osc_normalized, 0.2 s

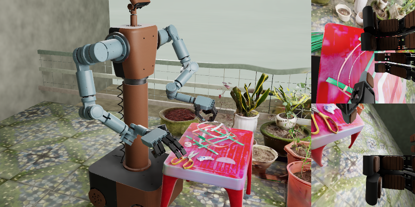R 445 -351 161, 40 28 -87, -60 80 -2, 145, tips -78 -43 124, -125 -204 92, -101 -217 86, -14 -82 62, 5 -92 53. L 404 200 117, -9 6 -99, 84 53 -4, 20, tips -72 83 100, -71 111 106, -48 122 106, -12 82 61, 8 91 52. Base. Camera 1049 -1556 902, -47 81 -34, 86 50 0

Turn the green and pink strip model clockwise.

[-0.050, 0.214, -0.114, -0.129, 0.118, 0.240, -1.00, 0.000, 0.000, 0.000, 0.000, 0.000, 0.000, 0.000, 0.000, 0.000, 0.000, 0.000, 0.000, 0.000, 0.000, 0.000, 0.000, 0.001, -0.085, 0.000, 0.000, 0.000, 0.72, 0.000, 0.000, 0.000, 0.000, 0.000, 0.000, 0.000, 0.000, 0.000, 0.000, 0.000, 0.000, 0.000, 0.000, 0.000, 0.000, 0.000, 0.000]
